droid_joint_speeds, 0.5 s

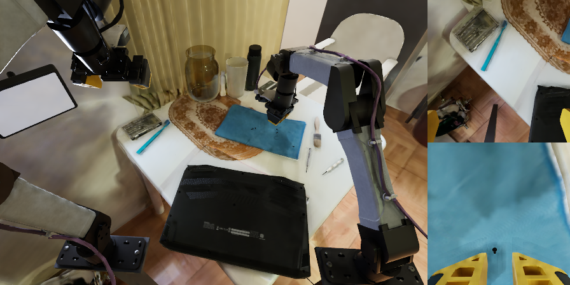R joints 17 143 127 -73 -1 -27, 463 -161 39, 1 2 -100, 70 -71 -1, 15. L joints -15 79 98 -84 -8 -14, 275 260 314, 45 2 -89, 2 -100 -2, 93. Camera -152 12 592, 67 7 -74, 6 -100 -3

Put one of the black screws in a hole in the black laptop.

[0.01, 0.02, 0.00, 0.01, 0.01, 0.01, 0.84, 0.00, 0.00, 0.00, 0.00, 0.00, 0.00, 0.00]
